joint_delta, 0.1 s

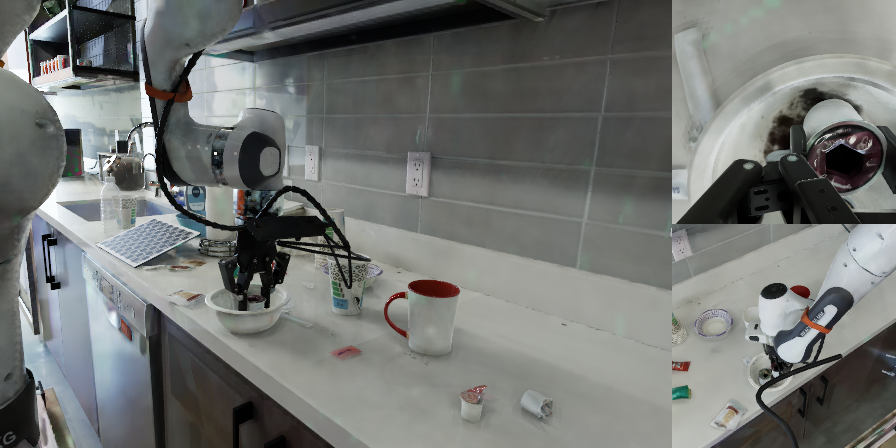R joints 22 18 9 -136 -4 152 -59, 420 273 50, -3 1 -100, -100 -5 3, 45. Camera 29 -424 366, 63 75 -20, 77 -63 3

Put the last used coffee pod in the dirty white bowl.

R515500487496476521529466
